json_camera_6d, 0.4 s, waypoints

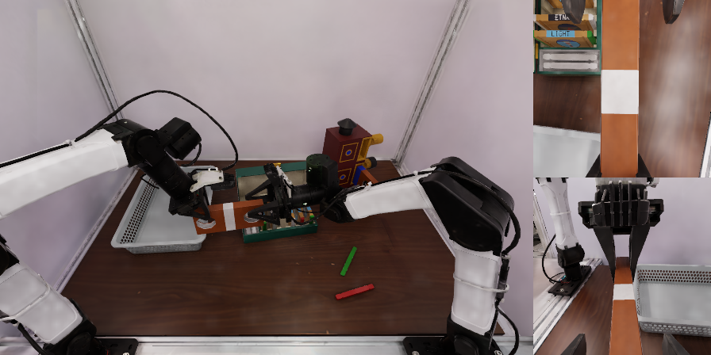R -37 68 624, -98 17 -8, -17 -61 77, 55. L -148 84 613, 41 65 64, 18 62 -76, 21. Camera 659, 0 -77 -63
{"right": {"position": [-0.037, 0.068, 0.624], "rotation": [-0.080, -0.775, -0.627, -0.170, -0.609, 0.775], "gripper": 0.055}, "left": {"position": [-0.148, 0.084, 0.613], "rotation": [0.892, -0.431, -0.139, 0.184, 0.624, -0.759], "gripper": 0.021}}

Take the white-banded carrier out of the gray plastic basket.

{"right": {"position": [-0.037, 0.066, 0.623], "rotation": [-0.073, -0.772, -0.632, -0.176, -0.613, 0.770], "gripper": 0.014}, "left": {"position": [-0.148, 0.084, 0.613], "rotation": [0.892, -0.431, -0.139, 0.184, 0.625, -0.759], "gripper": 0.000}}
